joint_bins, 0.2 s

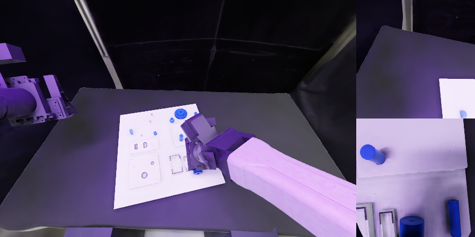R joints 34 90 55 -38 9 26, 248 -93 37, 34 4 -94, 12 -99 0, 42. L joints 12 73 72 -40 0 -1, 338 319 218, 73 15 -66, 21 -98 1, 73. Camera 121 -17 510, 57 0 -82, 1 -100 0

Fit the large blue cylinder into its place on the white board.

128 128 128 128 128 128 148 128 128 128 128 128 128 252
